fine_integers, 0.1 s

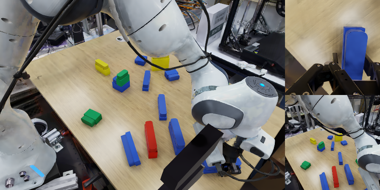R 517 -368 22, -2 -1 -100, 46 89 -2, 45. Camera 138 -487 624, 40 62 -68, 84 -54 0
51712,-36811,2159,-7342,-30353,283,4484

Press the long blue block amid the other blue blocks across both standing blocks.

52510,-36979,1959,-7462,-30464,-3,4552
